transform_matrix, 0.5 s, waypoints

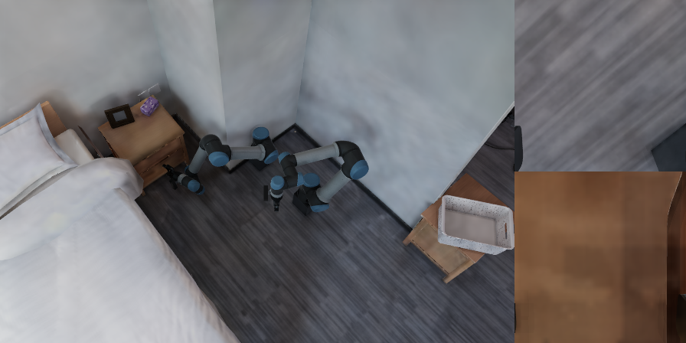R 646 -542 222, 21 -96 -20, -1 -21 98, 85. L 322 251 457, -1 0 -100, -67 -74 1, 85. Camera 1203 1055 2947, -33 -37 -87, -75 66 0
right matrix: 0.978 -0.005 0.210 0.646 0.204 -0.211 -0.956 -0.542 0.049 0.978 -0.205 0.222; gripper: 0.085
left matrix: 0.744 -0.669 -0.013 0.322 -0.669 -0.744 0.002 0.251 -0.011 0.007 -1.000 0.457; gripper: 0.085

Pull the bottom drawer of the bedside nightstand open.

right matrix: 0.978 -0.009 0.210 0.645 0.204 -0.209 -0.956 -0.554 0.053 0.978 -0.202 0.221
left matrix: 0.744 -0.669 -0.013 0.322 -0.669 -0.744 0.003 0.251 -0.011 0.007 -1.000 0.457
